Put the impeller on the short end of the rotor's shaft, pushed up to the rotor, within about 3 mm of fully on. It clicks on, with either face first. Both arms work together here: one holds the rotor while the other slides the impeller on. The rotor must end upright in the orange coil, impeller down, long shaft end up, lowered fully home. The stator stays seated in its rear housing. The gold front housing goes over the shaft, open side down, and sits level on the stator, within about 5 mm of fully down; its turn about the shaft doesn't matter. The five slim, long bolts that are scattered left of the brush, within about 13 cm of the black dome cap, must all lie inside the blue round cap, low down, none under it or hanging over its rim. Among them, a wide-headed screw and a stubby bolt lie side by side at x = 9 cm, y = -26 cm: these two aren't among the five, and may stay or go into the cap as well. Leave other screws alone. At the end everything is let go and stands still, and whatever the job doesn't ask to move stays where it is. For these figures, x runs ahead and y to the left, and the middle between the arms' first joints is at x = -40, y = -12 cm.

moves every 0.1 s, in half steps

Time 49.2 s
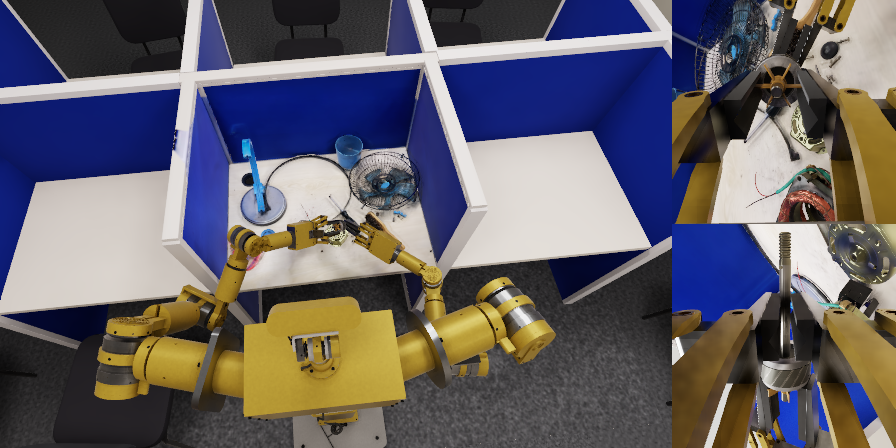C563 R502833421427523564467571437007e574810293 L495822413562562548502560420028e398800326

hold
hold
L500500498500502500524
L500500498500502500524
L500500500498500500516
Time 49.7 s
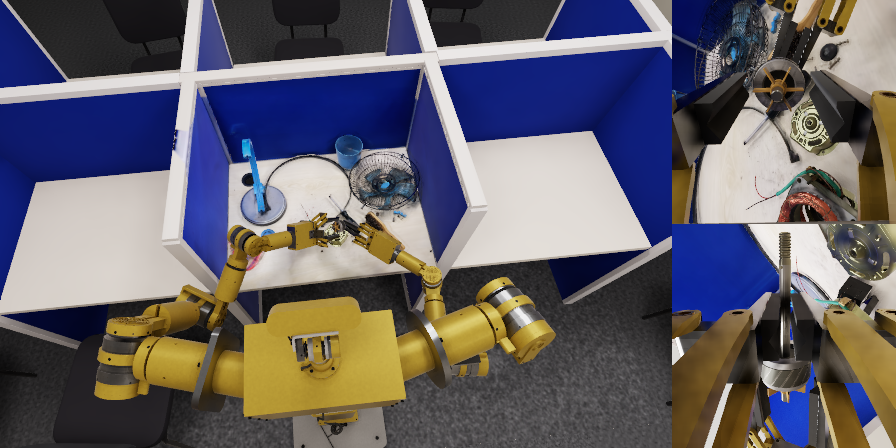C563 R502832421426523564467571437007e574810293 L495822413562562547501560420051e398800326

hold
hold
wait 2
L489488491
L477474482
L473468482
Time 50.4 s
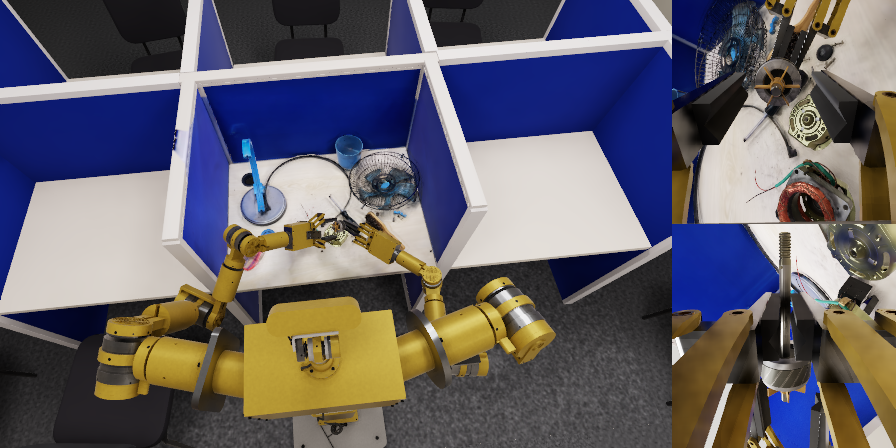C563 R502832421426523564467571437007e574810293 L493819410562563547501559419051e397800326

L472468481
L483482490
L494494499
hold
hold
L494500505502500504500e504498500
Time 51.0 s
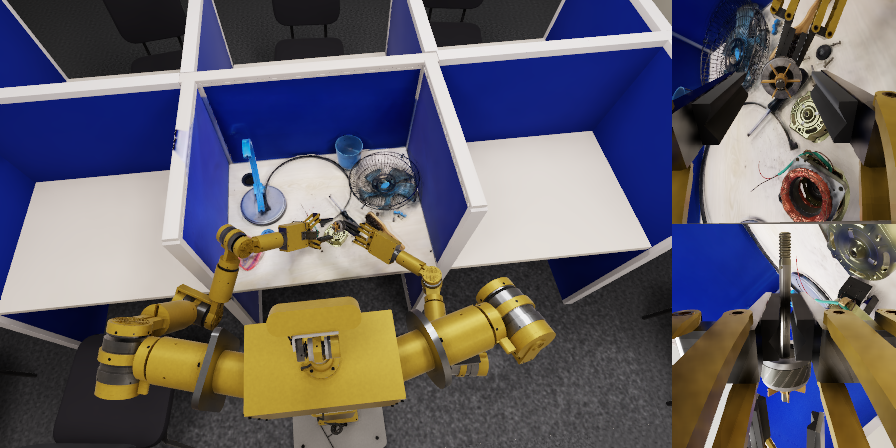C563 R502832421426523564467571437007e574810293 L489816408562563547500559420051e396800327

L474494522507500513500e515492507
L449482538510500521500e529484515
L428474546512498527500e542474520
L414468545509498531500e552466525
L405468530503500534500e558458527
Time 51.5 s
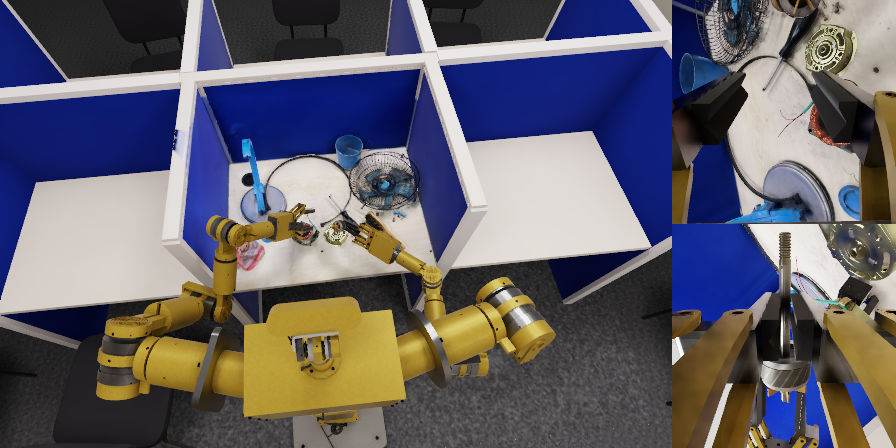C563 R502832421426523564467571437007e574810293 L469813418543574552483563424051e405794331

L405468510497500532500e560452527
L415472487490500525500e556452523
L432476470486502517500e553452519
L451482462485504513500e543458514
L471486461485502507500e533466511
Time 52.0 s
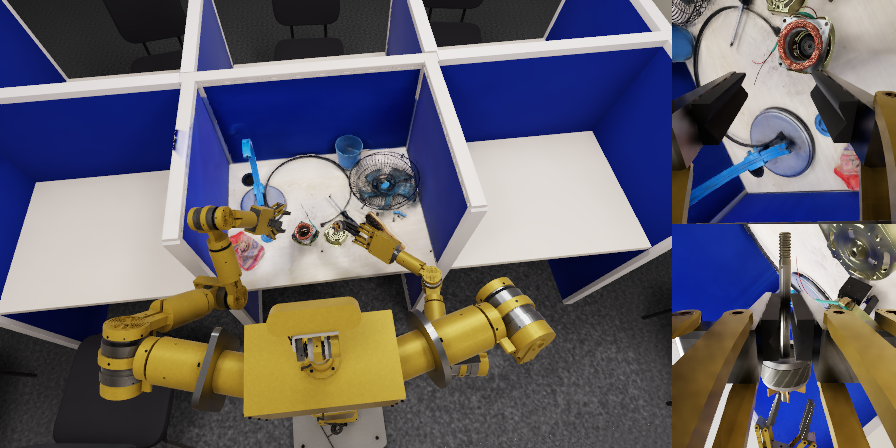C563 R502832421426523564467571437007e574810293 L449809411528587542469549419051e417783337

L488488475492502501500e520478506
L499494492e508492503
hold
hold
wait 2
R496488496513496491493
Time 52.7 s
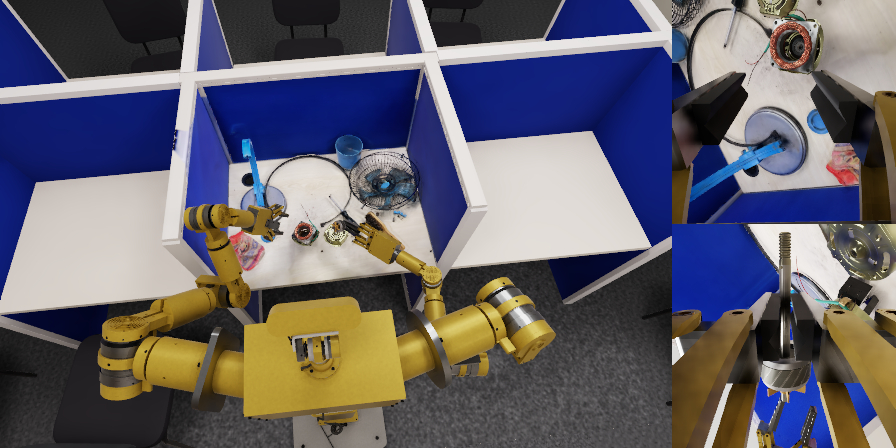C563 R501831421426522564469573439007e575810293 L448808409528588540468547418051e419781337

R493478493527494484493
R487468489542492478493
R481464482551490470493e549506486
R482460480553488468493e557508491
R480460476557486465493
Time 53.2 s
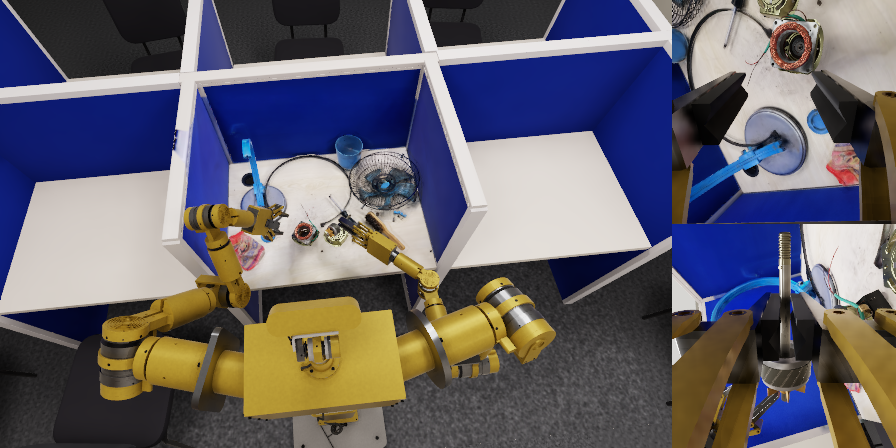C563 R497821418425512565497598478007e582811291 L448808409528588540468547418051e419781337

R477460482557486467493
R473464486557486469493
R467470491557488469493
R460476495557488469493
R454480500557488469493
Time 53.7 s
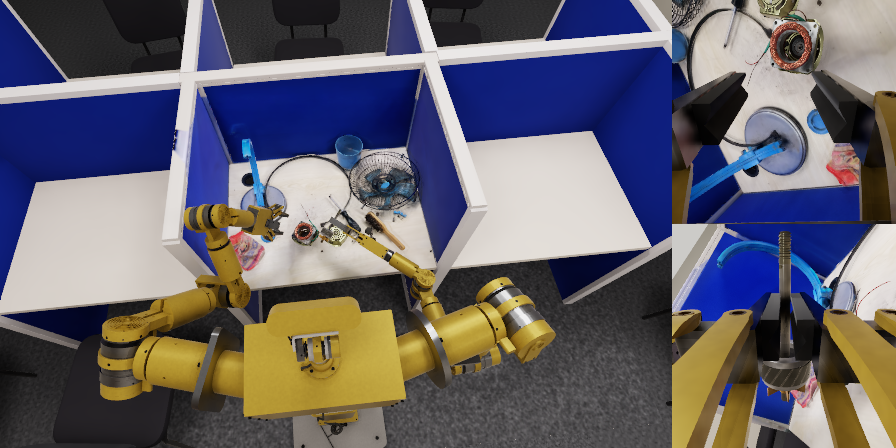C563 R489813415419501559528589536007e584812294 L448808409528588540468547418051e419781337

R447486505557488469493
R441490509557488469493
R437494511557488469493
R435494512557486469493
R435494514557488469493
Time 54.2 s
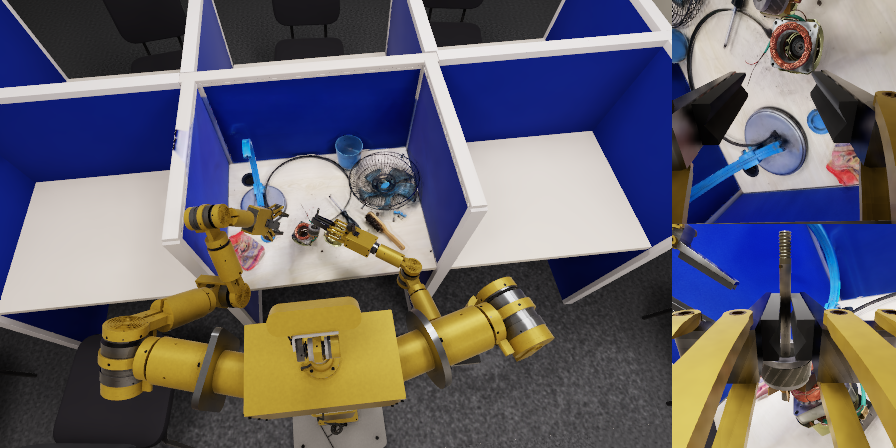C563 R473813417412498548543543580007e578812307 L448808409528588540468547418051e419781337

R436494515557488469493
R437494513555488471493
R451494512544490476493
R463494509534492483493
R482496504519496492493
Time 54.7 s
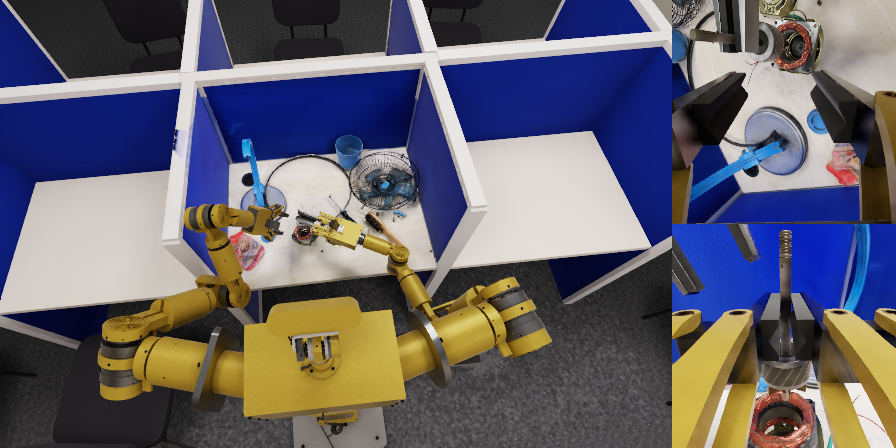C563 R460812419408500539539496592007e574810319 L448808409528588540468547418051e419781337

R496498502
R500500500
hold
R502516498
R505530494
R505536494
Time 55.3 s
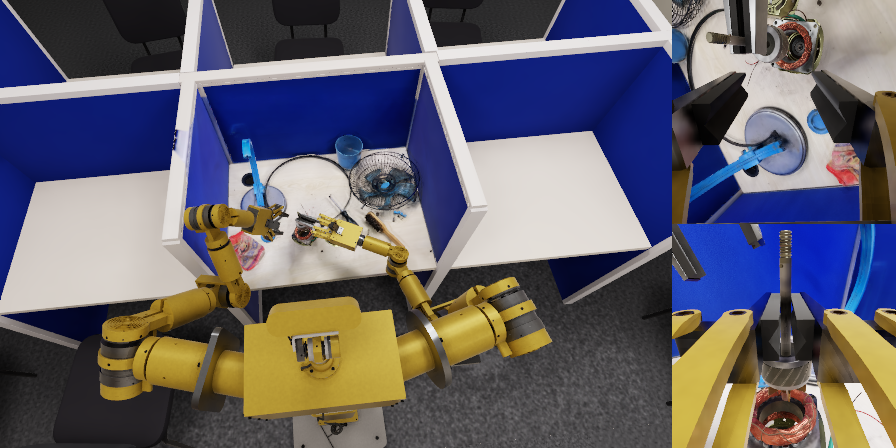C563 R460816419408500539539495592007e573809319 L448808409528588540468547418051e419781337

R504536496
R502528498
R500524500
R500514500
R500504498
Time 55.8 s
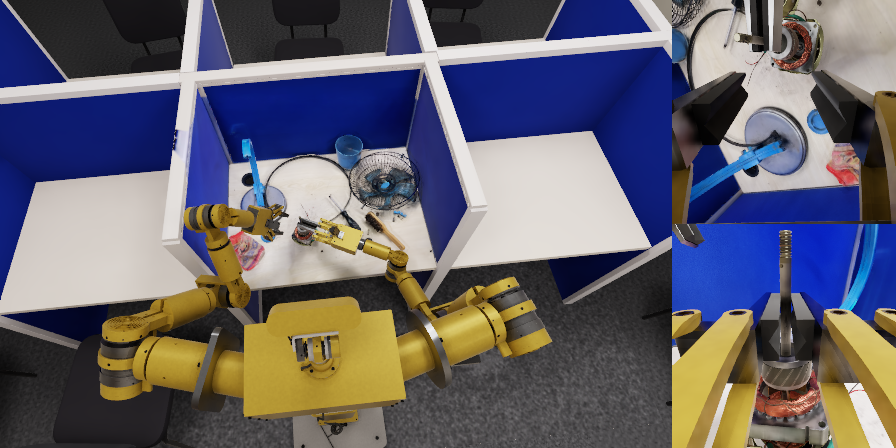C563 R460822418408501539539496592007e572809319 L448808409528588540468547418051e419781337

hold
hold
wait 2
R500508502
R500516502
R500522500
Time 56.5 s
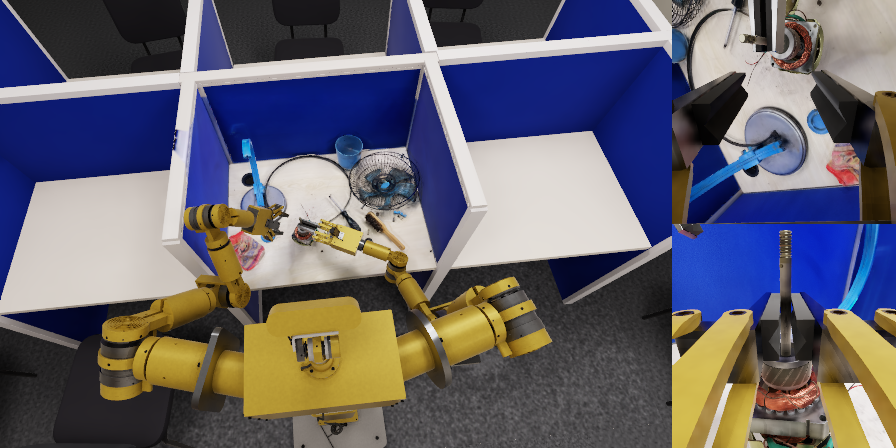C563 R460824418408501539539495592007e572809319 L448808409528588540468547418051e419781337

R500526500
R500526502
R500524502
R500520500
R498518500
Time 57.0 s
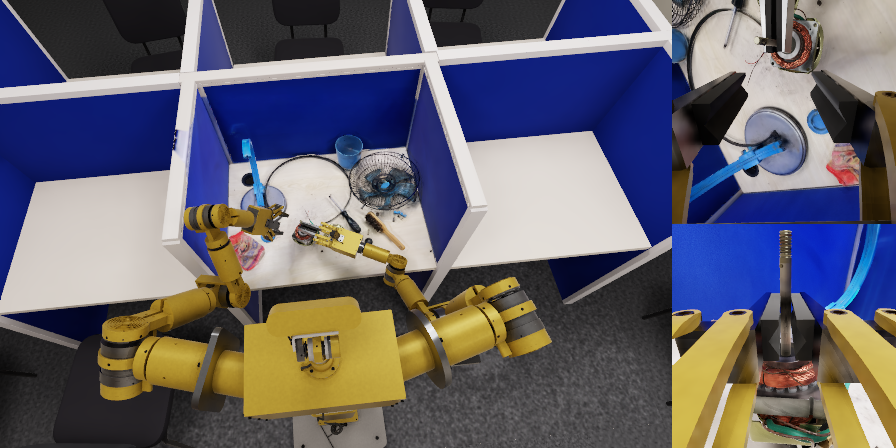C563 R460830418408500539539495592007e570808321 L448808409528588540468547418051e419781337

R498518500
R500518502e507500509
R500510502e509502507
R500504500
hold
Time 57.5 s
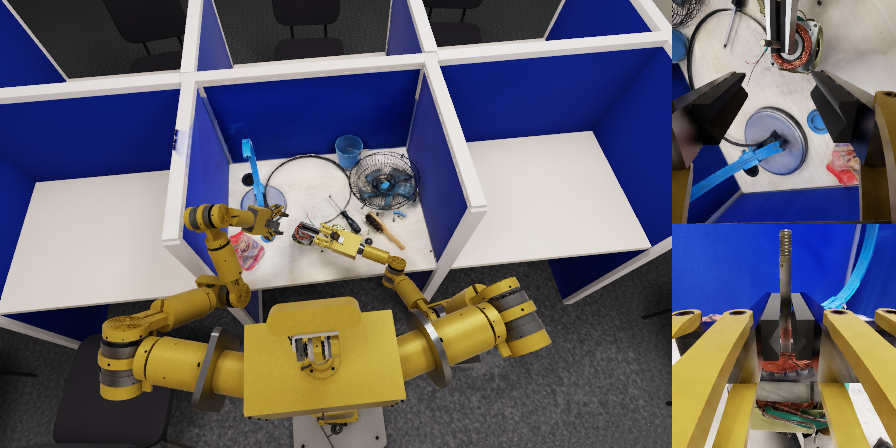C563 R460833419408500539539496592007e570808323 L448808409528588540468547418051e419781337

hold
hold
R500500500500500500517
R500500500500500500517
R500500500500500500514
hold
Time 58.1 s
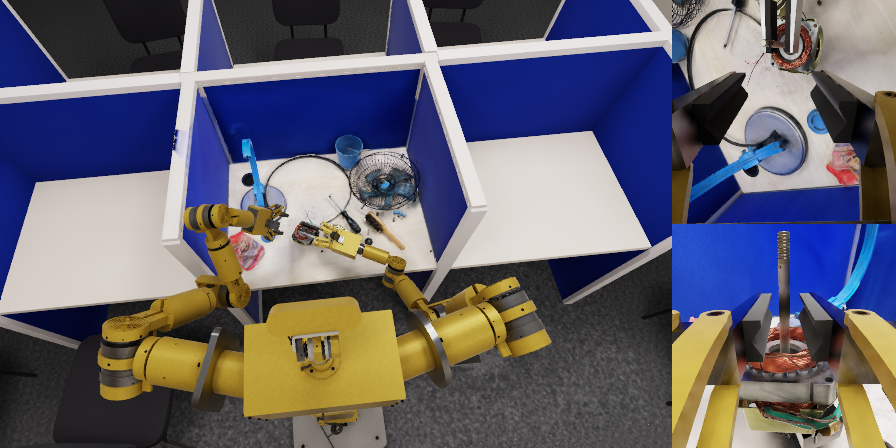C563 R460833419408500539539496592022e571808322 L448808409528588540468547418051e419781337

hold
hold
hold
R523498490500500500513
R546494480500500500513
R564508479491504483524
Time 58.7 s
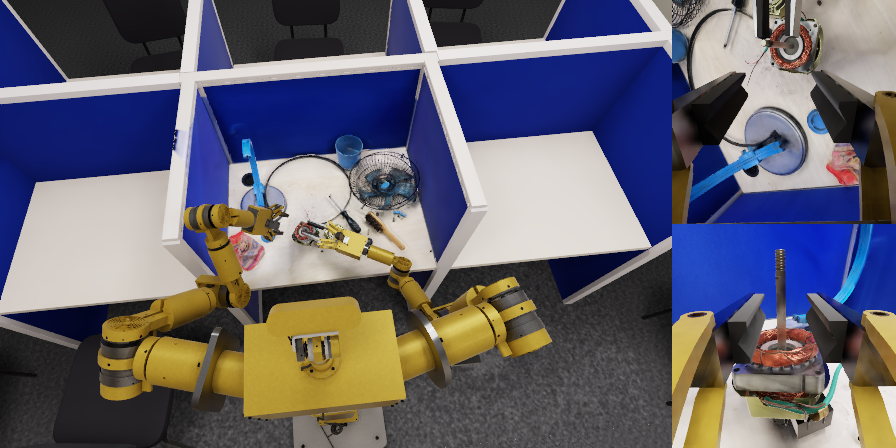C563 R467831417408502540540497592037e576810320 L448808409528588540468547418051e419781337

R574518482483506468517
R556520481483502462522
R542524498487504465513
R538514505487504461508
R533512509487506467500e495496530
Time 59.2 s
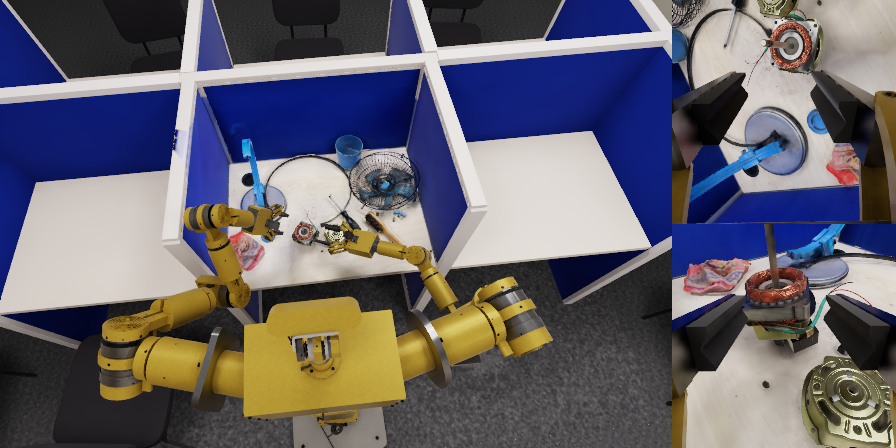C563 R479838414417539540544502590061e594812322 L448808409528588540468547418051e419781337

R548512522482510454513e457488552
R557520517469512443513
R552502527473512443519
R546502524473512443513
R530494519478508456514
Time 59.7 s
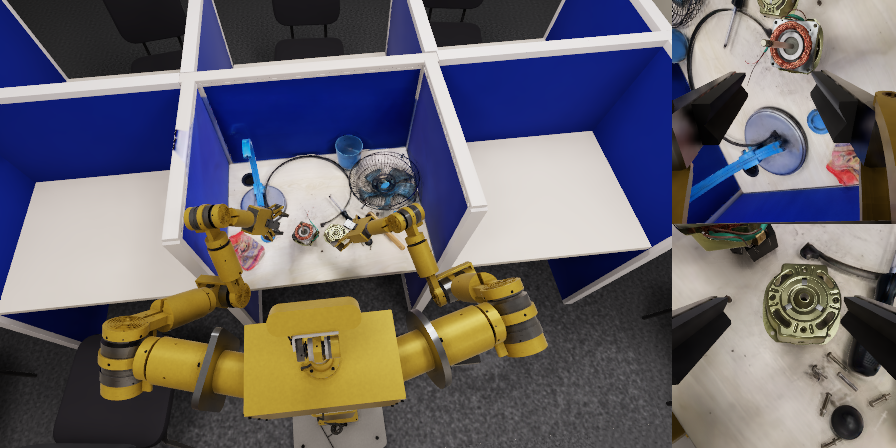C563 R496846417455585529555501584084e576802344 L448808409528588540468547418051e419781337

R519490518483506468508
R507494511491504485505
R494488505
hold
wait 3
R491522509509500493500
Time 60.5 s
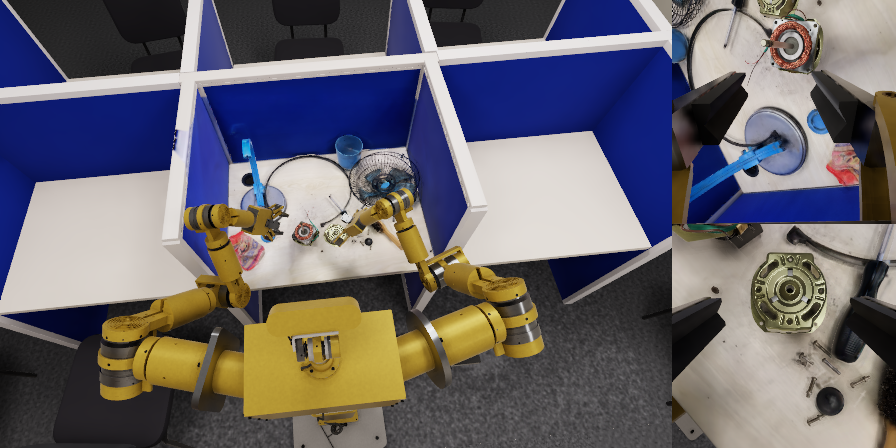C563 R497846419466590526557498582089e569795352 L448808409528588540468547418051e419781337

R482542519517502485500
R477546512515502487500
R477544508513500491500
R483538509506500495500
R488532505
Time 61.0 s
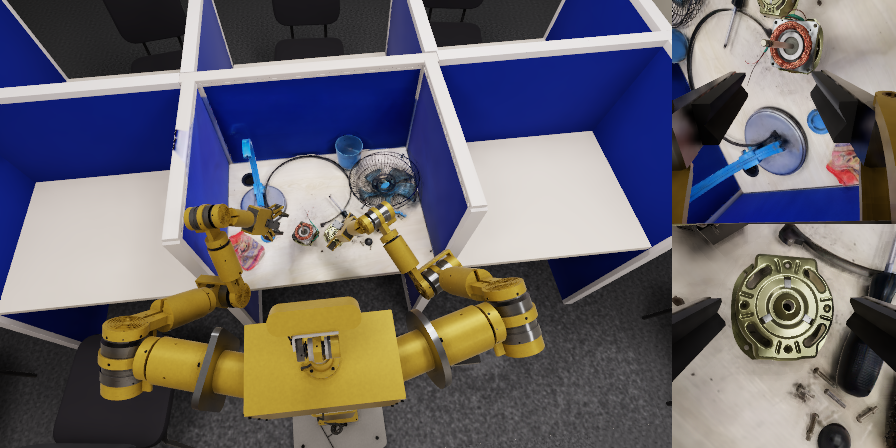C563 R493857423474589536557484580089e565796347 L448808409528588540468547418051e419781337

R497518510
R507508513
R505510510492500505500
R500516504485500511500
R500516504485500511500
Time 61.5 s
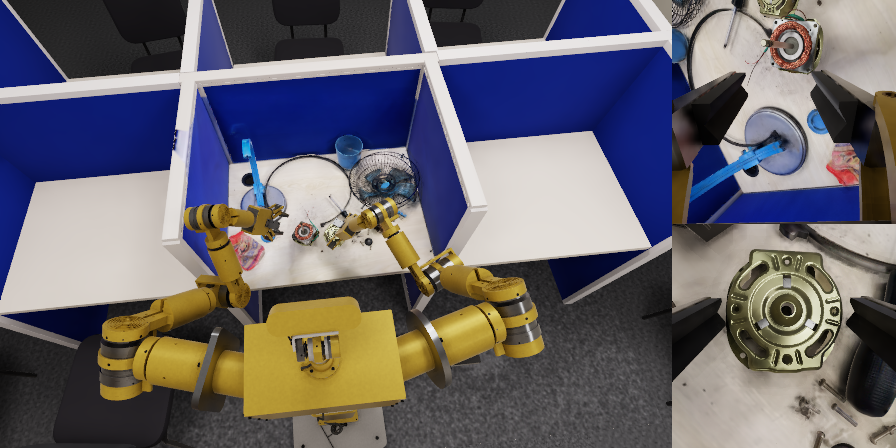C563 R492861424469591529557493582089e566795349 L448808409528588540468547418051e419781337

R500516504483500511500
R500510504489502507493
R502502504498502502493
R500500500500500500486
R500500500500500500486
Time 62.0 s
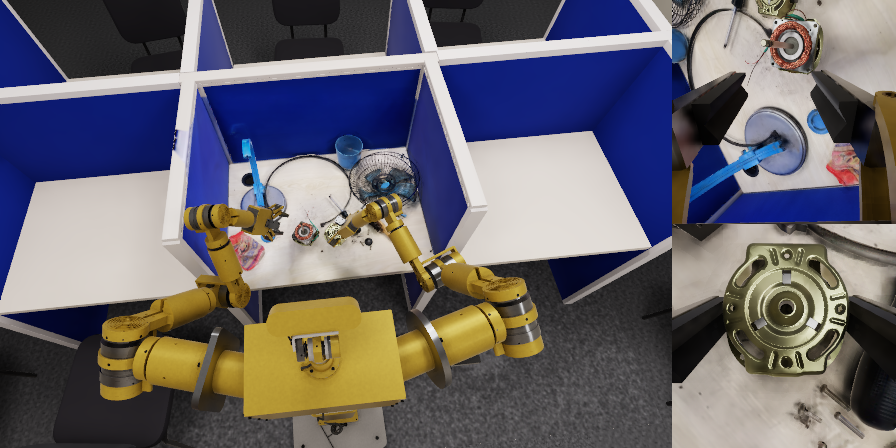C563 R492863425466591524558500582080e566794352 L448808409528588540468547418051e419781337

R500498502502500500489
R500500500500500500493
R502500500500500500493
R500498502500500500493
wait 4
R500472500
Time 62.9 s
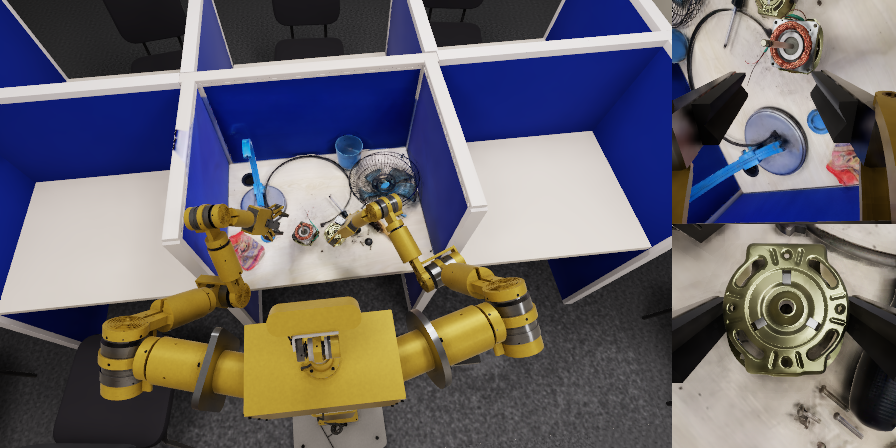C563 R492862425466591524558500582080e566793353 L448808409528588540468547418051e419781337

R500444498
R484412501502496500490
R470392497502490498490
R458380498502488498490
R454376498504488498490
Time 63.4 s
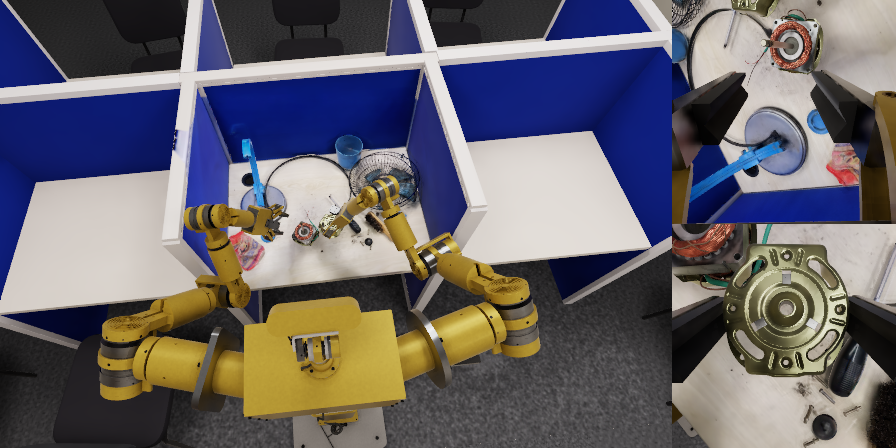C563 R487838423466592522552499585080e559783359 L448808409528588540468547418051e419781337

R446378495504486498490
R440386493502486498490
R421422487502488500490e454420524
R403458482502488500490e453426510
R417482483502490496490
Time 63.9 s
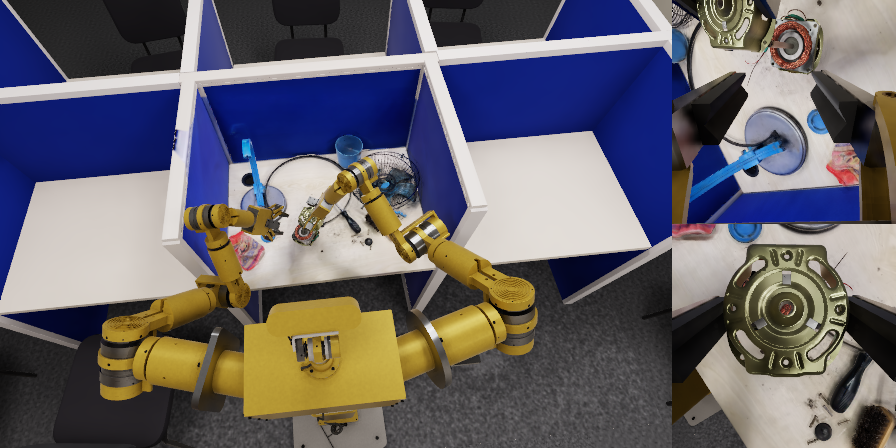C563 R469819420466592519542497590080e548765365 L448808409528588540468547418051e419781337

R429492482500492498490
R459496486
R489496493
hold
hold
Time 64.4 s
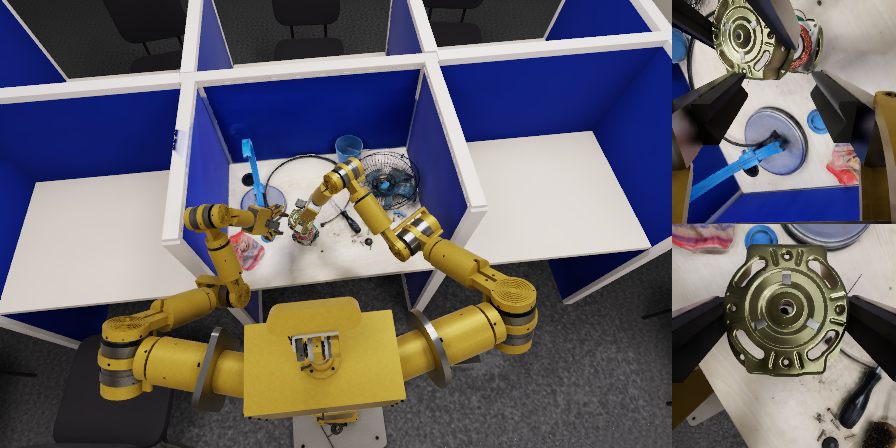C563 R461819418466592518540497592080e543759364 L448808409528588540468547418051e419781337

hold
R496512500
R494526497
R498528496
R500526498
R502526500e517508510
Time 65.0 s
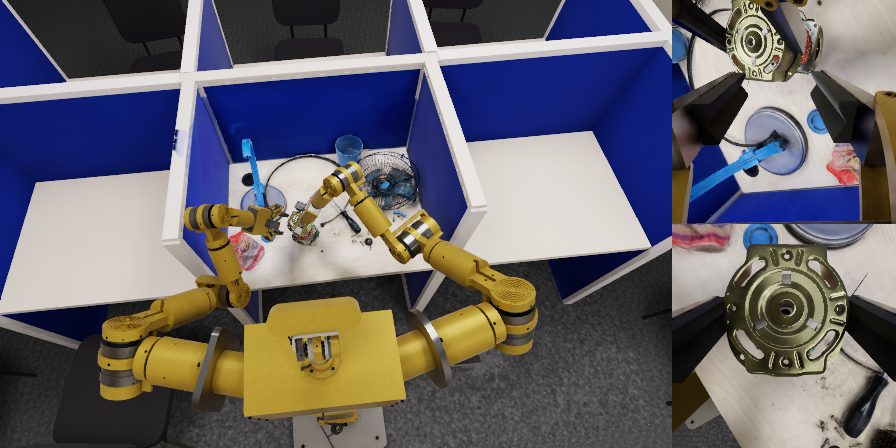C563 R460824417465592518540497592080e543761363 L448808409528588540468547418051e419781337

R502526498e519506512
R507532507
R506536505
R506544501
R506546501
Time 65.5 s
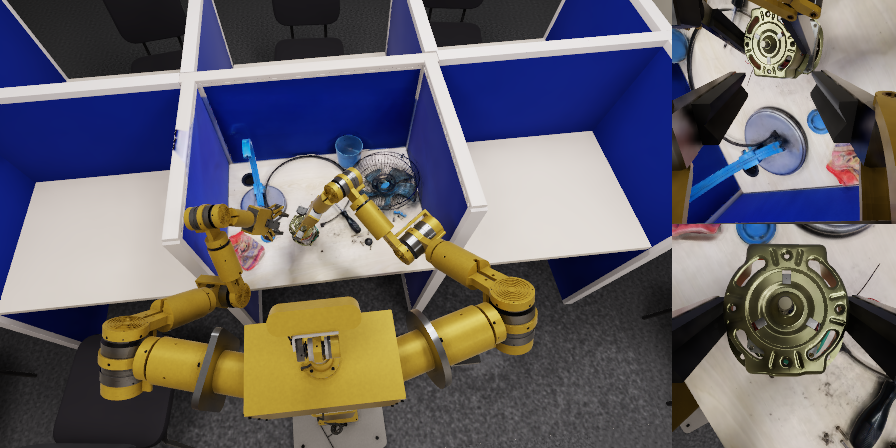C563 R461833418465592518540497592080e546765364 L448808409528588540468547418051e419781337

R504544500
R504542500e516510505
R504534500e515506509
R510528505
R504512502
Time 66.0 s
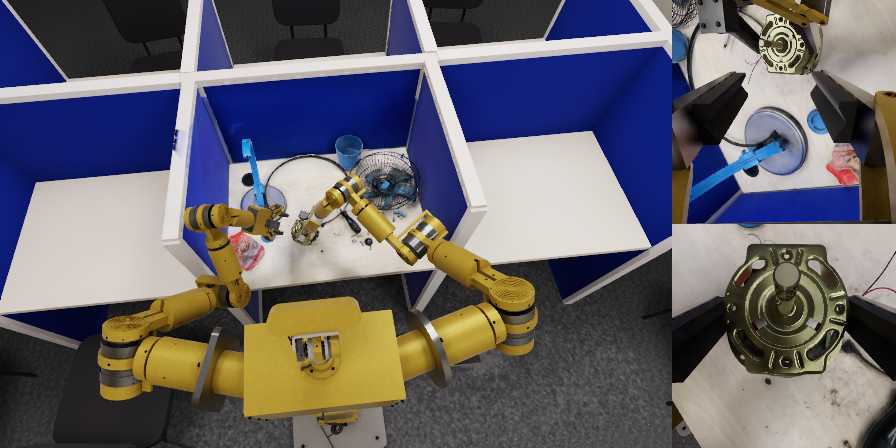C563 R462841419466592518540497592080e549767364 L448808409528588540468547418051e419781337

hold
hold
hold
R500500498500500500514
R500500498500500500512
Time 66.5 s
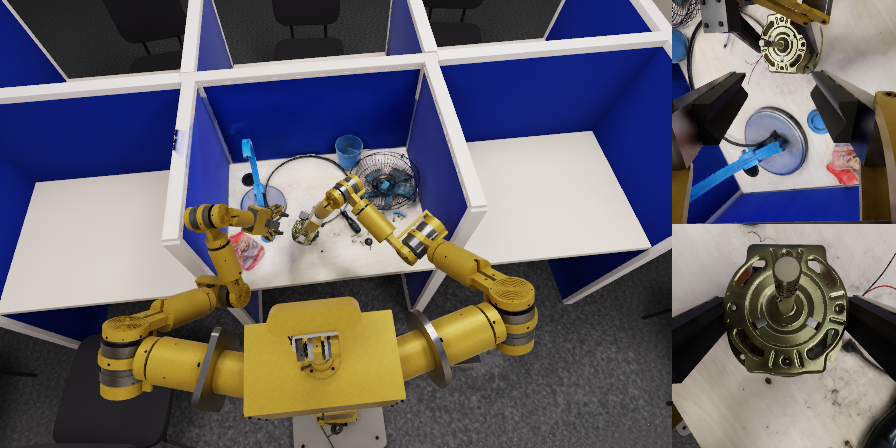C563 R462842419466592518540497592084e549767364 L448808409528588540468547418051e419781337

R500500500500500500509
hold
hold
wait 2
R506484497
R510468495
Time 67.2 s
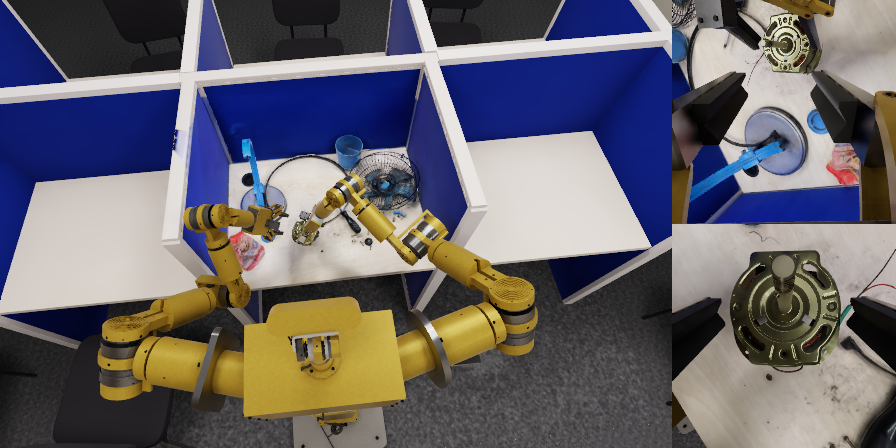C563 R463839418466592518540497592089e549767364 L448808409528588540468547418051e419781337

R516454495
R521442492
R516446495
R510454501
R504474500e509486513
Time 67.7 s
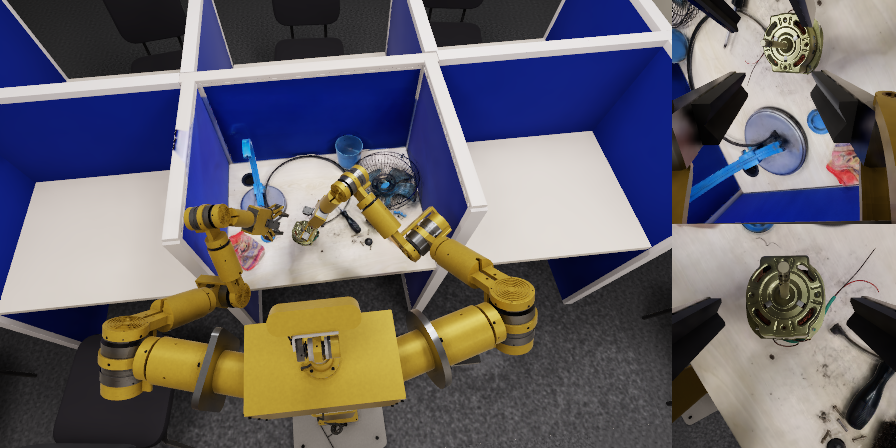C563 R466828416466592517540497592089e551766367 L448808409528588540468547418051e419781337

R500492502e507492511
R504500504
hold
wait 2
R506500503e498500498
R519496512500504496500e495506494
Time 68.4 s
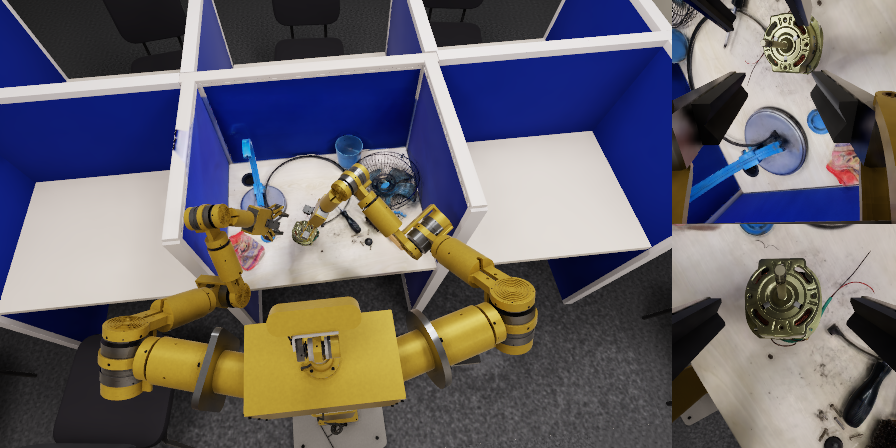C563 R468827417467593519541496591089e552766367 L448808409528588540468547418051e419781337

R538496519501508492500e487510487
R558498523501510492500e486518481
R582508521497516490500e486524477
R607518513489522485500e482522474
R622528501485526483500e480520472
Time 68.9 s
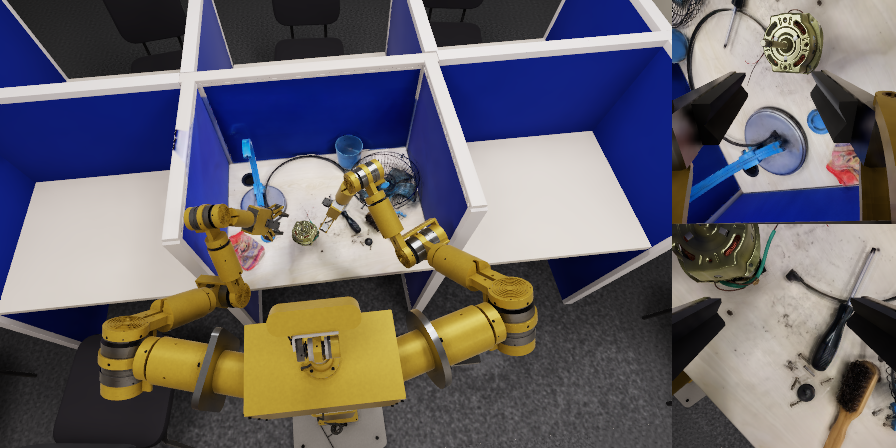C563 R492828423482596519553493585089e548770362 L448808409528588540468547418051e419781337

R626534483481528484500e484522473
R624540465477528486500e486520475
R608538453477526488500e490518479
R580532453479520490500e491512483
R547520470486512495500e495506490
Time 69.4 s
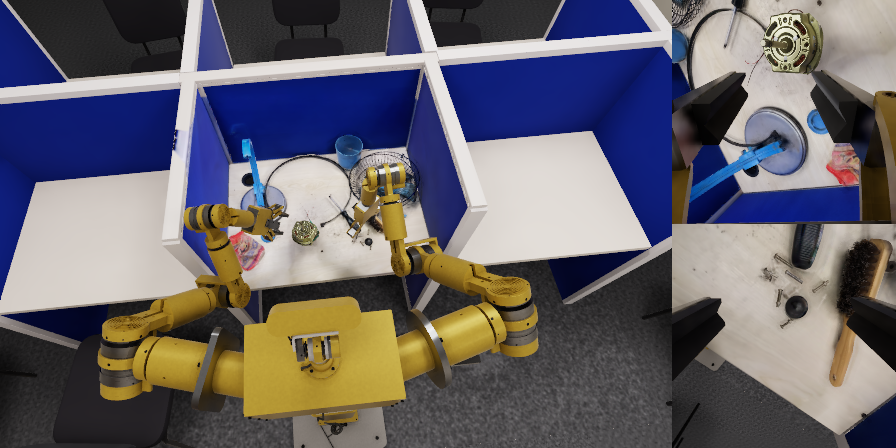C563 R520837415497600503570499572089e545774357 L448808409528588540468547418051e419781337

R515506487496506500500e498504496
R500502496
hold
hold
hold
R504508504498518500493
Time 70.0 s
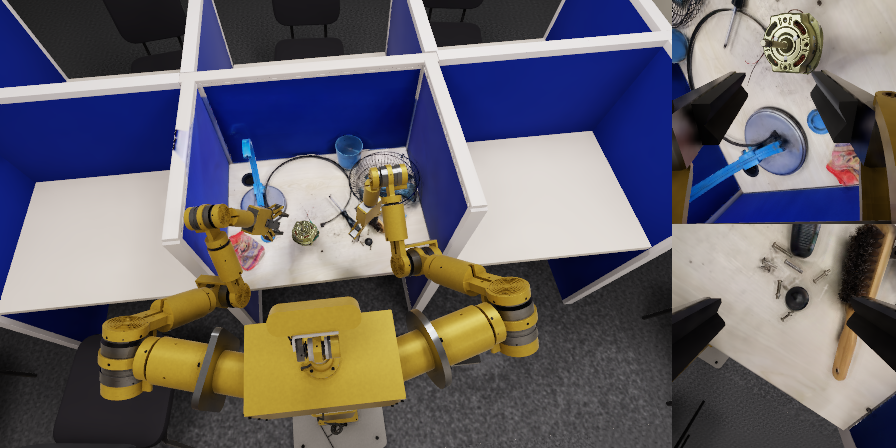C563 R522838414498600502573500568089e545775357 L448808409528588540468547418051e419781337

R505516508498538500493
R507526511498558500486
R509534513496572500486e507502507
R509536513496572500486e515502513
R520536520496572496486
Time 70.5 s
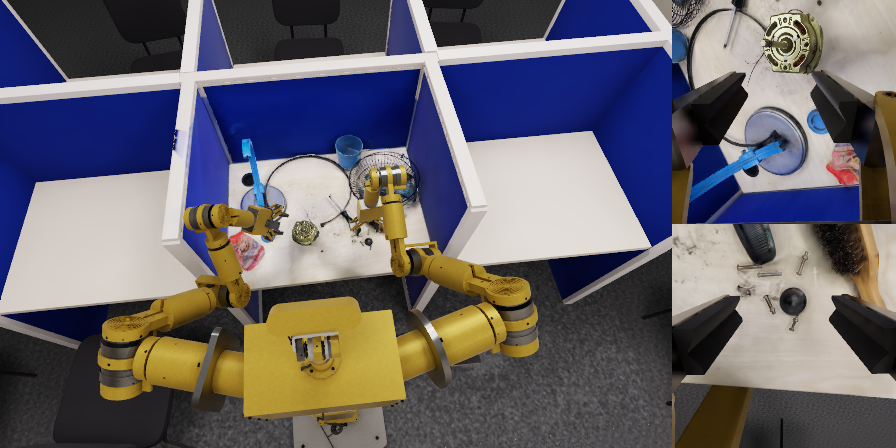C563 R524846417499600501599501512065e545774357 L448808409528588540468547418051e419781337

R513530513496560498486
R505520508498544500486
R500510502500522502486e513506507
R498502500500504502486e515508507
R508502503500500498486
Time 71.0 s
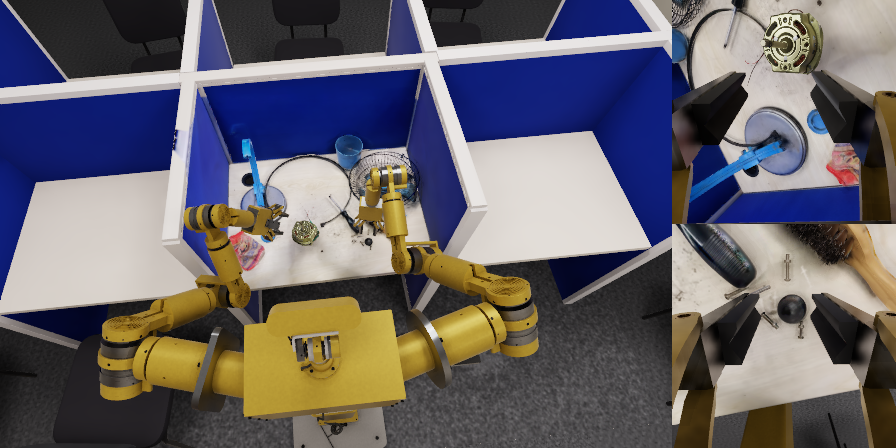C563 R525849419499600500599501485038e546774358 L448808409528588540468547418051e419781337

R502500500500500498486
R500500500500500500486
R500500500500500500486
R502500500500500500491
hold
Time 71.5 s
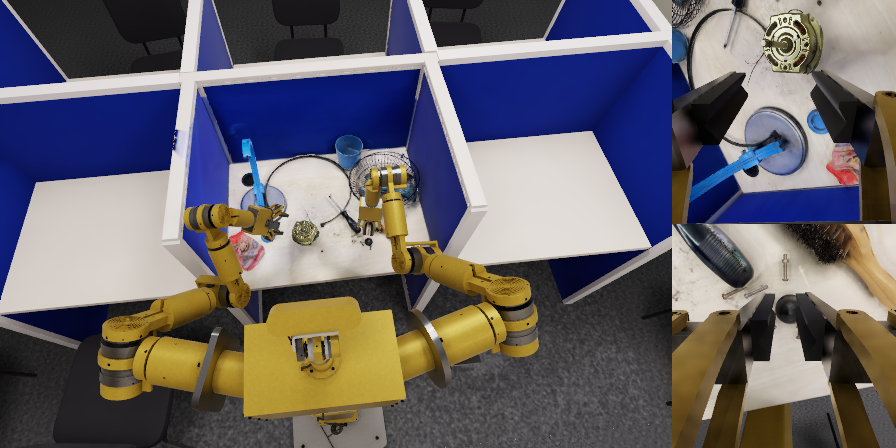C563 R525849419500600500599500485016e546773359 L448808409528588540468547418051e419781337

hold
hold
R504506522500498500500
R508512547
R509522533500498498500
R505532514
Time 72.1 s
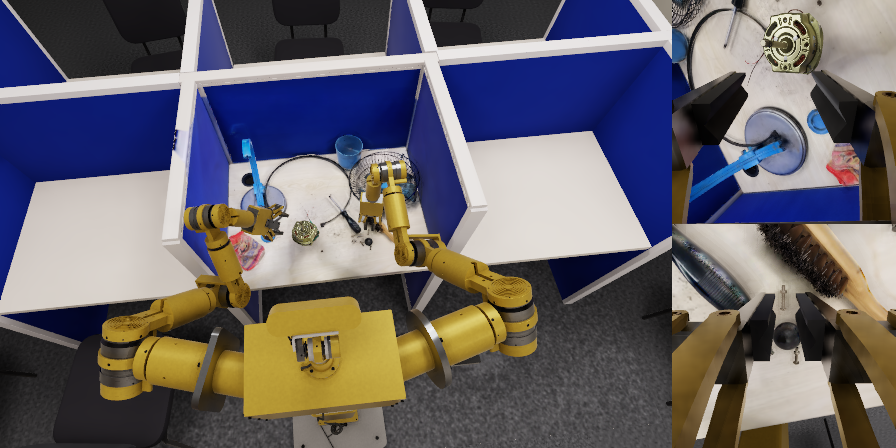C563 R526853426500600501599500486016e548771363 L448808409528588540468547418051e419781337

R502540502e523514508
R502540498e524518506
R510530501
R504518498
R500508498500500500483
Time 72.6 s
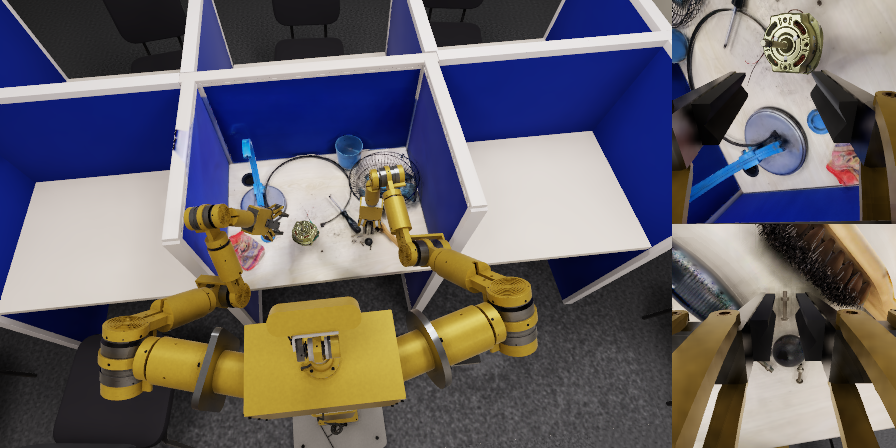C563 R526860426500600500599500486011e551773364 L448808409528588540468547418051e419781337

R500502498500500500483
R500500500500500500494
R500502500500500500495
R500502498500500500495
R500500500
hold
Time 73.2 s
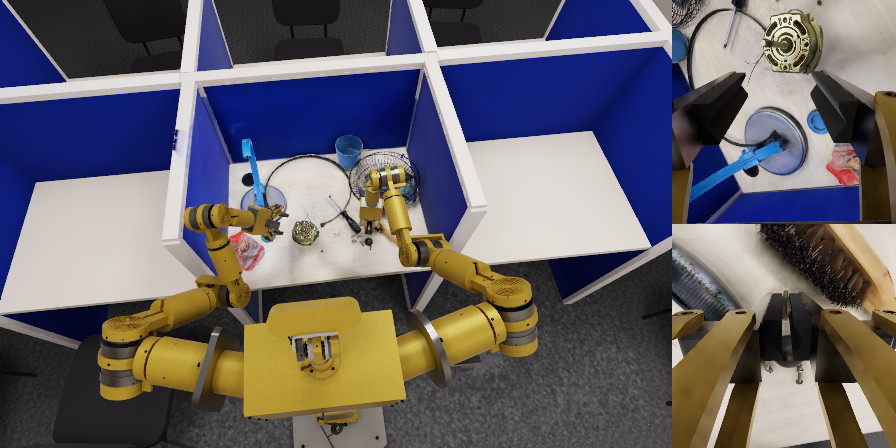C563 R526861426500600501599500486005e551773363 L448808409528588540468547418051e419782337

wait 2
R500470500 L506516480
R500440500 L513534463
R460452474500528504495 L523560440496496500500e478554450
R425474443501556506500 L529576424494492499500e412572478
R403492419501564506500 L517578441488480497495
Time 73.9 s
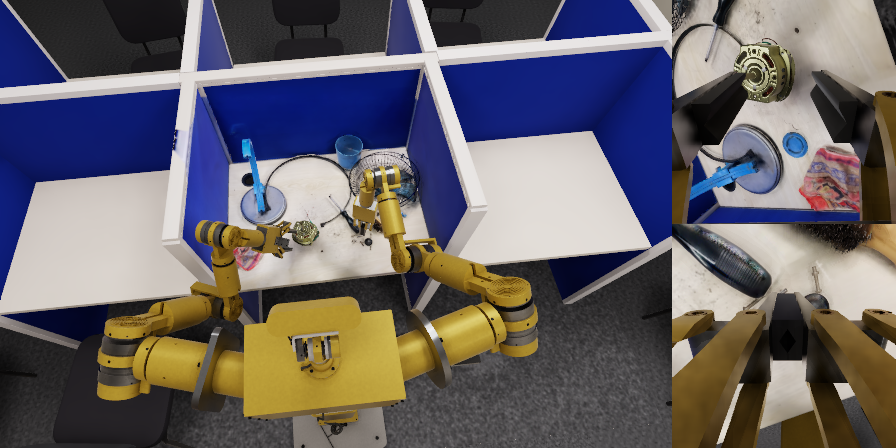C563 R517852418499600501590502457000e545773358 L454819397527588539476546414051e412791330

R393506410499568508500e456520430 L499572468482466498495
R500500500500500500500 L500500500500500500495
R500500500500500500500 L500500500500500500500
R479498488502530502500 L492516503496482498500
R476500480 L503510492
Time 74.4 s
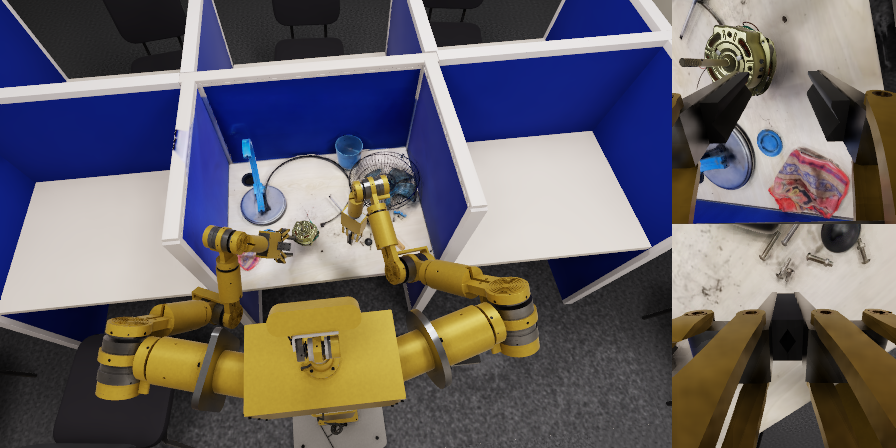C563 R508852411496600502579504439000e541775352 L453825395524590538487541410046e412794326

hold
R508490501500486498516
R518480504500470498516
R529468511502454496540e539510532
R539458513504444496532e551512539
